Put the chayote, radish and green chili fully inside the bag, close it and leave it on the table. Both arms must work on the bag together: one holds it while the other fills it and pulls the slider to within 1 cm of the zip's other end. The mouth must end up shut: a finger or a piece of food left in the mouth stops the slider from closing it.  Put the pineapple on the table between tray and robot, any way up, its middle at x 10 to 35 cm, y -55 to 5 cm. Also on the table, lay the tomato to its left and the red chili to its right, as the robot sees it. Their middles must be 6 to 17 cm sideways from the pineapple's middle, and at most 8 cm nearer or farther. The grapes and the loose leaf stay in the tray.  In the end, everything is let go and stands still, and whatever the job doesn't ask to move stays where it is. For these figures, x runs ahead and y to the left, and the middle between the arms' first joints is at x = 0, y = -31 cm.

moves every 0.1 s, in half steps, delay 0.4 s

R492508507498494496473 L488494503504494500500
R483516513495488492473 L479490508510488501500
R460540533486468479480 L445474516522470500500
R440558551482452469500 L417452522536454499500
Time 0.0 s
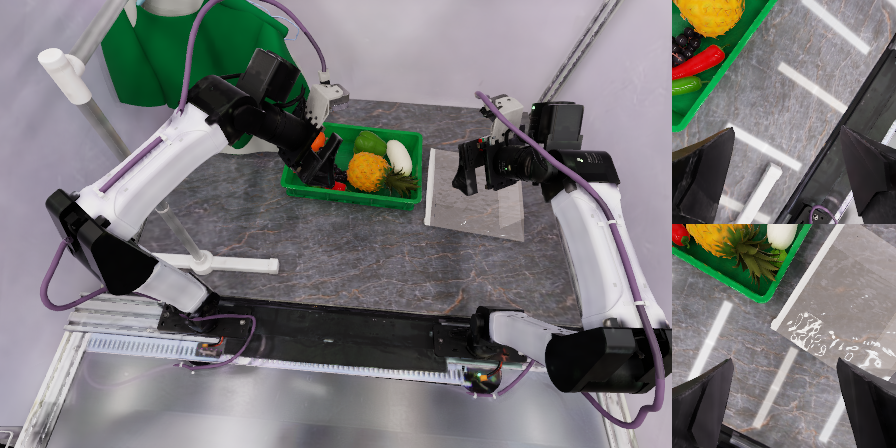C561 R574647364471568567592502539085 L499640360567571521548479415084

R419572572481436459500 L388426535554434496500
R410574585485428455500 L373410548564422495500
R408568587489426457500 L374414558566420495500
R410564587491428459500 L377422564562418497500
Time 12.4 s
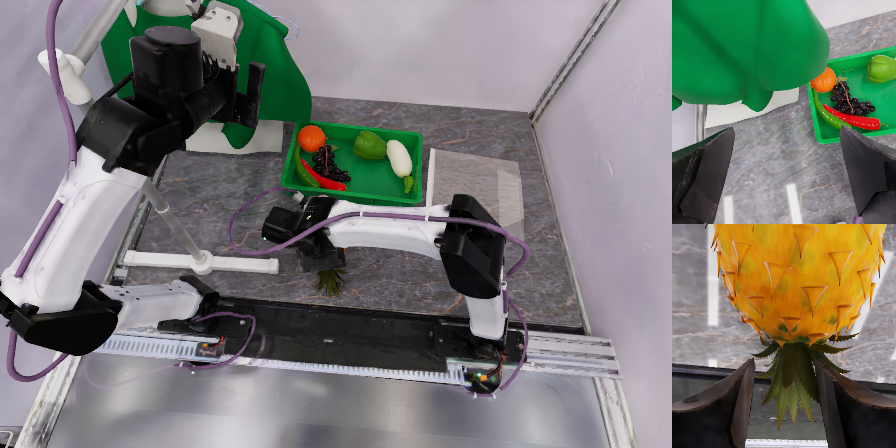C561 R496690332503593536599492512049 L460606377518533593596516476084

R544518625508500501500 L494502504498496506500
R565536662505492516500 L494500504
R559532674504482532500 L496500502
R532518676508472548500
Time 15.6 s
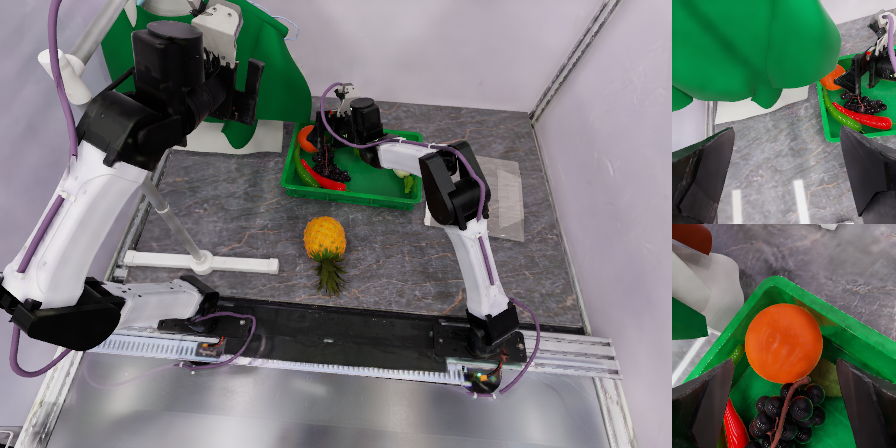C561 R493689431437535569577535553084 L459606378514534593596520478084

R500492502
R500492502
R500492502
R500492502
R500492502
R500492502
R500492502
R500492502
R500492502
R500492502
R500494500
R500496500
R500496500
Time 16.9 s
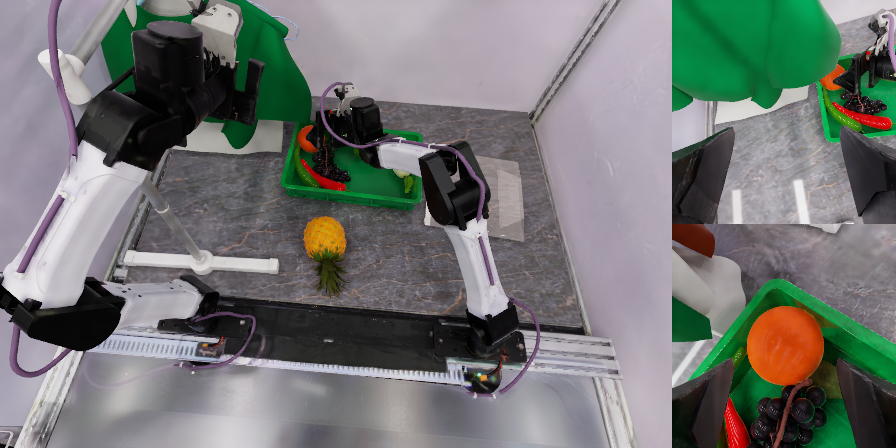C561 R493689431437534569577535553084 L459606378514534593596520478084

R494504502
R488510505
R483522509
R477538510
R481558510
R485576507494502496500
R490578507492502497500
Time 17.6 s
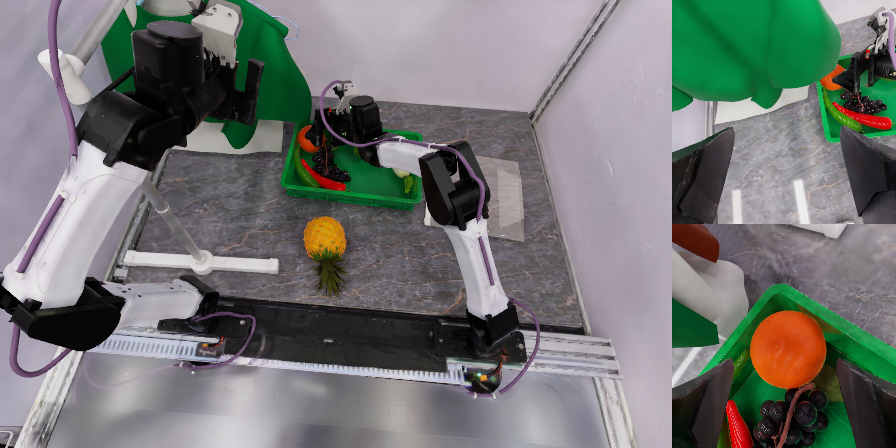C561 R492687432436533570577535554084 L459606378514534593596520478084

R491568509494502496500
R491558511
R489556509
R488558507
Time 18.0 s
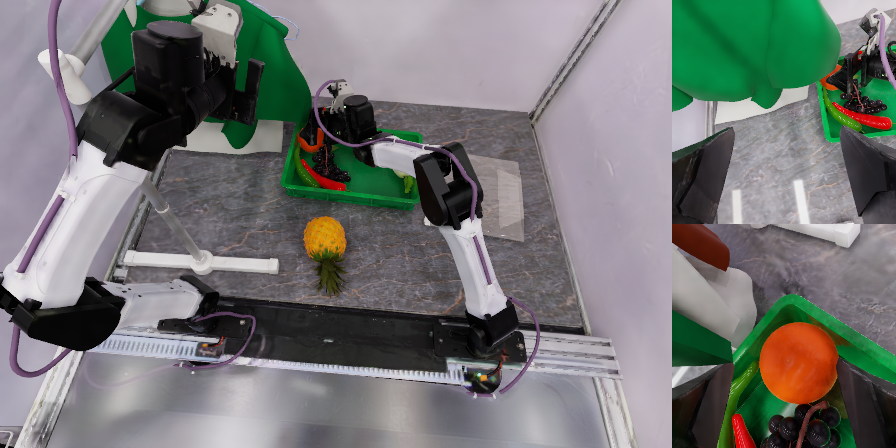C561 R488688433435532569576534555084 L459606378514534593596520478084

R488562503494502498500
R492560501494502496500
R496554496494502496500
R498548496494502498500
